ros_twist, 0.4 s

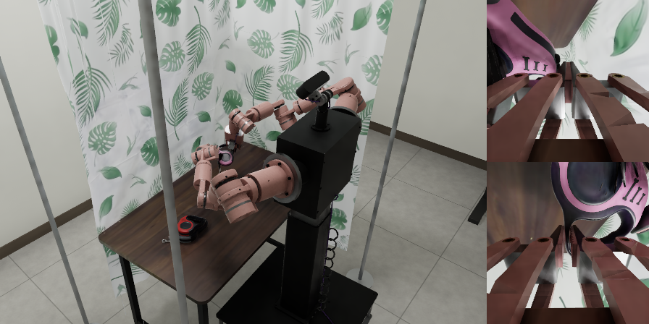R 468 -184 176, 33 -41 -85, 91 36 18, 7. L 548 -141 179, 37 -84 -40, 93 31 21, 0. Camera -590 1210 1295, 48 -67 -56, -81 -58 0

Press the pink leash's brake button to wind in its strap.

right_twist: {linear: {x: 0.000, y: 0.000, z: 0.000}, angular: {x: 0.00, y: 0.00, z: -0.01}}
right_gripper: {position: 0.000}
left_twist: {linear: {x: 0.026, y: 0.008, z: 0.013}, angular: {x: 0.01, y: 0.00, z: 0.00}}
left_gripper: {position: 0.000}
